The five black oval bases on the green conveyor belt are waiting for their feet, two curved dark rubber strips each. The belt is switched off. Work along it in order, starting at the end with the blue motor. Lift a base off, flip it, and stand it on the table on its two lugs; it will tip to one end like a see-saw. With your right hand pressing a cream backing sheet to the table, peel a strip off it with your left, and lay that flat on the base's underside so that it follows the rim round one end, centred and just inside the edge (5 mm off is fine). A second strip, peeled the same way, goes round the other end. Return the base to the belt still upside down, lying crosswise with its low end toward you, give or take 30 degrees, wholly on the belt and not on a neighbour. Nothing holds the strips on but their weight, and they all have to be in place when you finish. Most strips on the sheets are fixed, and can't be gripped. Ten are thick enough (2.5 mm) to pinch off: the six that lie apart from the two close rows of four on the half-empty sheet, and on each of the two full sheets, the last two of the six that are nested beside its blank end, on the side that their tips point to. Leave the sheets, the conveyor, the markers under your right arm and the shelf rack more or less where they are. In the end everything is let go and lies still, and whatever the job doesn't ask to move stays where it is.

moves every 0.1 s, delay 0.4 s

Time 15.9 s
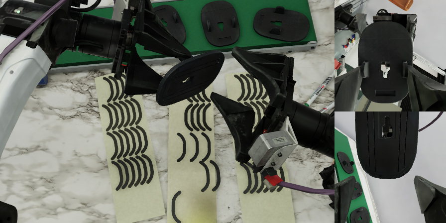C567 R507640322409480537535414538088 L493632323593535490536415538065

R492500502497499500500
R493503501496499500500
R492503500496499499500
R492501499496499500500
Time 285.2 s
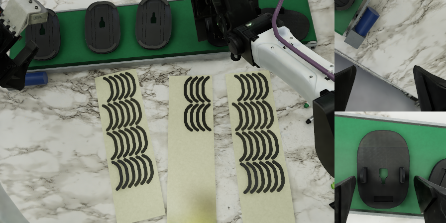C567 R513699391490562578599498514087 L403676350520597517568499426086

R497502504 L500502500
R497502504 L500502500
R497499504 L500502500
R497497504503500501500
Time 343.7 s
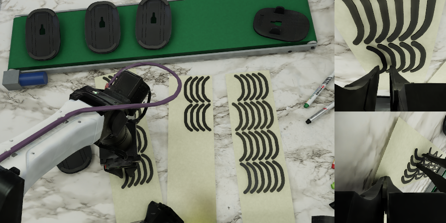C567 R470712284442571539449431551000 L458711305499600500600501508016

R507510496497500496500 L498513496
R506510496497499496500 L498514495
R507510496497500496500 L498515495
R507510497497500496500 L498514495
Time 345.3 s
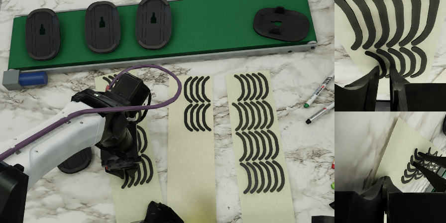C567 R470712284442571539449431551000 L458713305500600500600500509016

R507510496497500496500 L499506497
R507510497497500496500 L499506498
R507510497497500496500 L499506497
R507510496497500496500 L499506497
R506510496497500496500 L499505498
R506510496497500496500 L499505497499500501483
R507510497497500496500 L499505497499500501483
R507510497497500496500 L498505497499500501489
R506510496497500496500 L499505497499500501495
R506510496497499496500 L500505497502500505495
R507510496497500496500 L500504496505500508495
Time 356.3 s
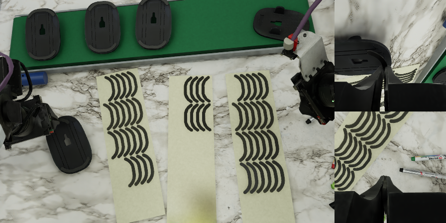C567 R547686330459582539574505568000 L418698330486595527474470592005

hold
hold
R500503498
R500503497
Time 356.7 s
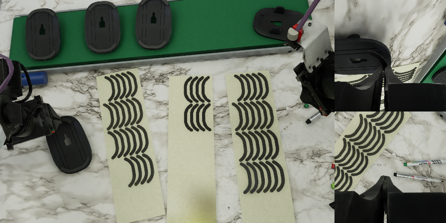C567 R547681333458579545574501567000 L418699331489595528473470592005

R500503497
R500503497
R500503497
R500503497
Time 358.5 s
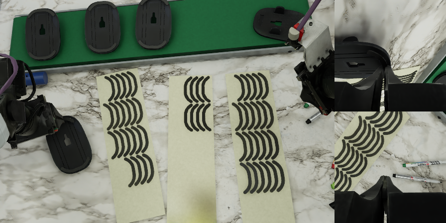C567 R547681333458578546574500567000 L419702332489596527472471592005

L502500502
L502500502
hold
hold
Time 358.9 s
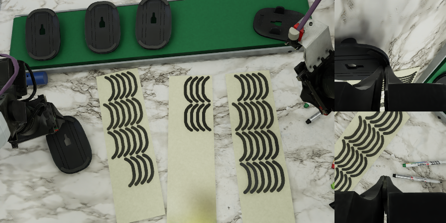C567 R547681333458578546574500567000 L419702333489596527472471592005

hold
hold
hold
hold
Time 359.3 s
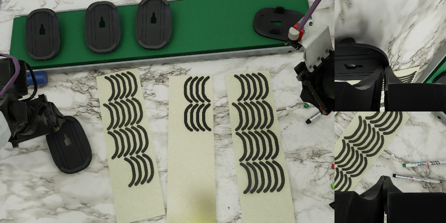C567 R547681333458578546574500567000 L419702333489595527473470591005

L500500500500501500514
L500500500500500500505
hold
L500500500500500500495
L500497500501501500500
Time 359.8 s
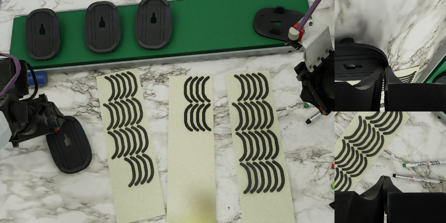C567 R547681333458578546574500567000 L419702333488595528473470591005

L500494501503501500500
L500489502504500500500
L500484503506500500500
L500474502505500500500
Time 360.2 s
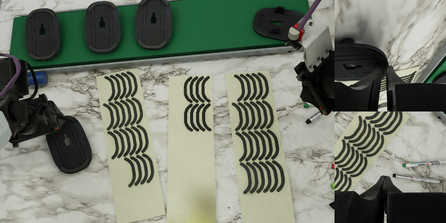C567 R547681333458578546574500567000 L419702333488595528473470591010

L500466501504500500500
L502457499501504501500
L503449498500507503500
L504456492500513506500
L506467485500519509500
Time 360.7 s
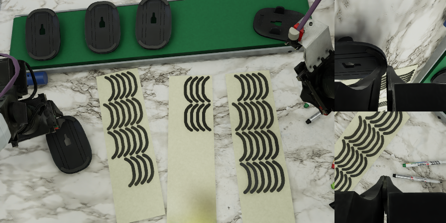C567 R547681333458578546574500567000 L419701333488595530473468591009

L506481479500524511500
L505488481501526513500
L504493482502527515500
L504498482502527516500
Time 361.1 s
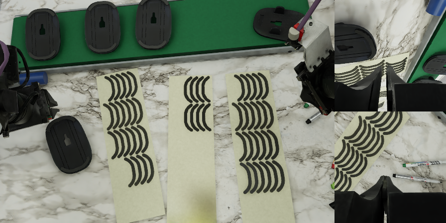C567 R547681333458578546574500567000 L420690335487594532479466592009

L504497486503528517500
L502495490505527517500
L502494492506527517500
L501495493506526518500
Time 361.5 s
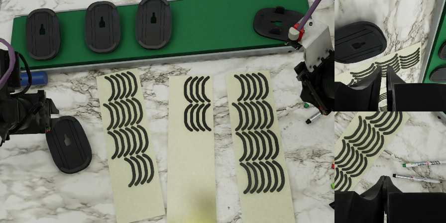C567 R547681333458578546574500567000 L422688329485593535503465594009

L501495493506526518500
L501495494505526519500
L501494494505525519500
L501494494505525520500
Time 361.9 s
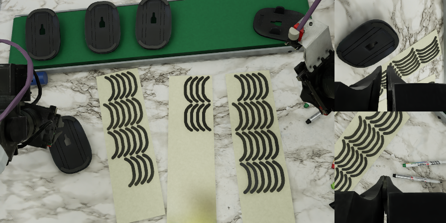C567 R547681333458578546574500567000 L424689324482590540531466589009

L501494494505524520500
L500495494505524521500
L499495494505523521500
L499496495505522522500
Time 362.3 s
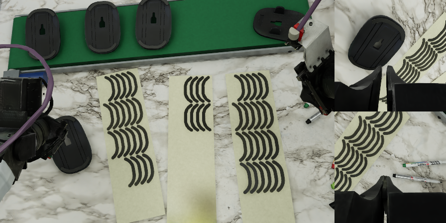C567 R547681333458578546574500567000 L426690320480586547557472577009

L499499495505521522500
L499502496504520521500
L497508498504515517500
L496510502504510512500
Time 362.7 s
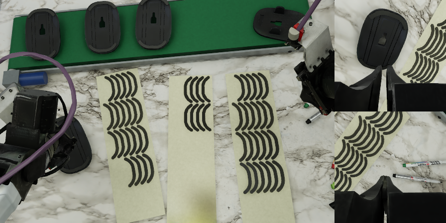C567 R547681333458578546574500567000 L428692316477581554578482560009

L497510505505506508500
L498507507506504506500
L500501509506503504500
L500500509506502502500
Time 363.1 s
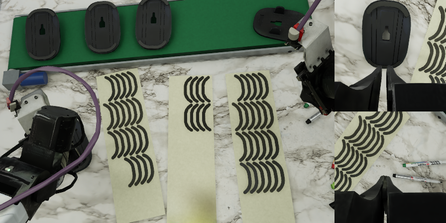C567 R547681333458578546574500567000 L429696312474577558590497543009

L500499509505501501500
L499502507504501501500
L499504506504501501500
L499504507504501501500
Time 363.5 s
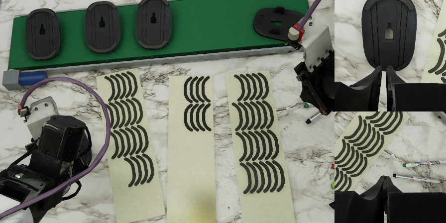C567 R547681333458578546574500567000 L428700312473575560592502540009

L500503507503500501500
L500499507504500501500
L500496507504500501500
L500495506504500500500
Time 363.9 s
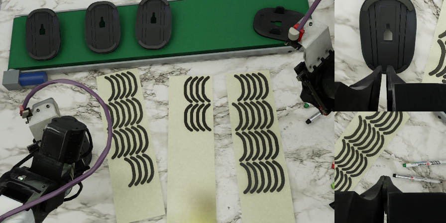C567 R547681333458578546574500567000 L428703312473574561592502539009

L500494506504500500500
L500494506504500500500
L500494506503500500500
L500495505
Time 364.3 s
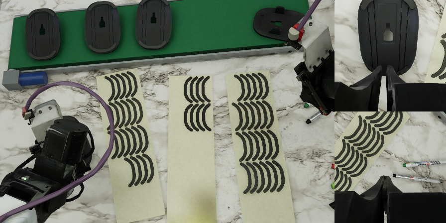C567 R547681333458578546574500567000 L428704312472574561592502539009

L500495504
L500496503
L500496502
L500497502
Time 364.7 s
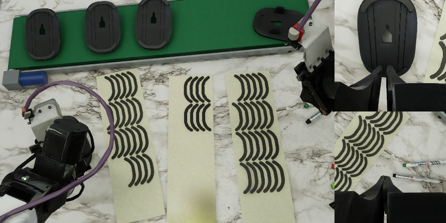C567 R547681333458578546574500567000 L428704313472574562592502539009

L501498501
L501498501
L501498501
hold
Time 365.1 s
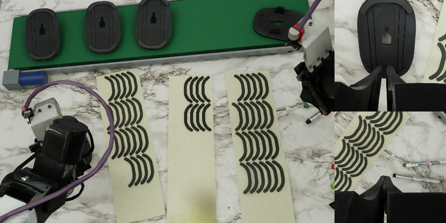C567 R547681333458578546574500567000 L428703313472573563592502539009

hold
hold
hold
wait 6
L500501499500500500540
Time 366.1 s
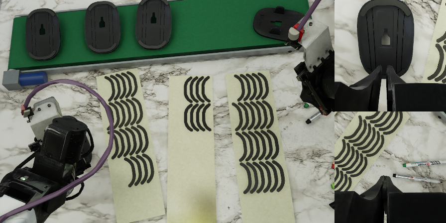C567 R547681333458578546574500567000 L428703314473572563592501539009

L500501499500500500540
L499501499500500500540
L499501499500500500540
L501506495500500500536
L505512490500501500522
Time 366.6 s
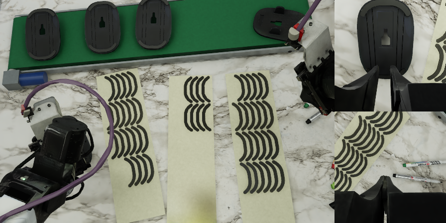C567 R547681333458578546574500567000 L428703314473572563592501539033

L505517487
L504522484
L500518489
L500514493501497499500
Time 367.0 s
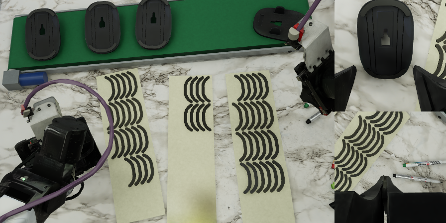C567 R547681333458578546574500567000 L428702314473572564592501538086

L500513496502497498500
L499514498502498499500
L497514499
L496511502
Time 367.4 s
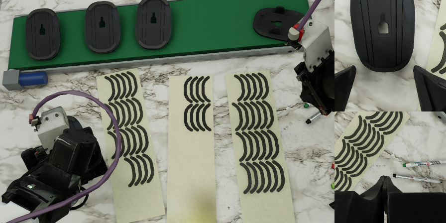C567 R547681333458578546574500567000 L430706310473573563593502536087

L496510504
L495511504
L494511504
L495510502
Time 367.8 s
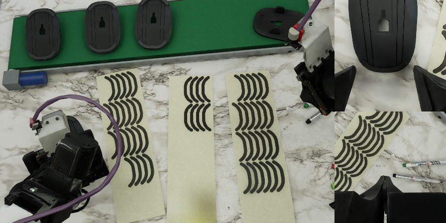C567 R547681333458578546574500567000 L430708310474572564593501537087

L496510502
L498509500
L499510498
L500509497
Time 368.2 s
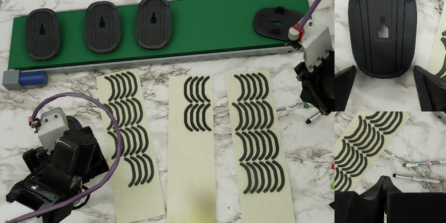C567 R547681333458578546574500567000 L429709312473571565592500539087

L500509496
L500510496
L500510496
L500509496
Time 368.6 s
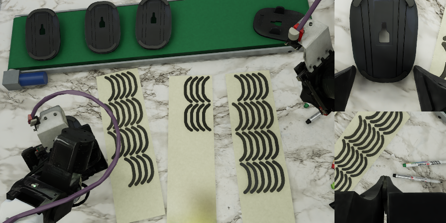C567 R547681333458578546574500567000 L429709313472570565592501539087

L500506497
L500502499
hold
hold
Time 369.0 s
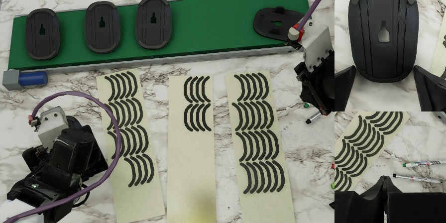C567 R547681333458578546574500567000 L429710313473571565592501538087

hold
hold
L500500500501500500494
L500500500501500500494
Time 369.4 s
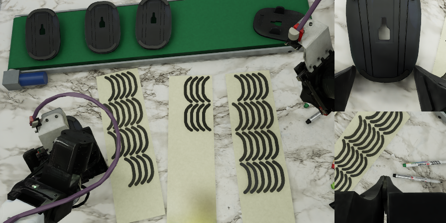C567 R547681333458578546574500567000 L429711312473572564593500538087

L500500500500500500489
L499500499500500500489
L499500499500500500489
L499500499500500500494
L499500499500500500494
